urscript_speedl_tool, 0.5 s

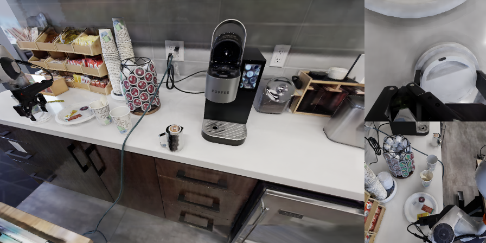R -772 451 657, 0 100 0, -4 0 -100, 75. Camera 473, 0 60 80, 100 1 0

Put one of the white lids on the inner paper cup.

speedl(in_tool([0.000, 0.001, -0.005, 0.00, 0.00, 0.00]), a=5)
rq_move(40)
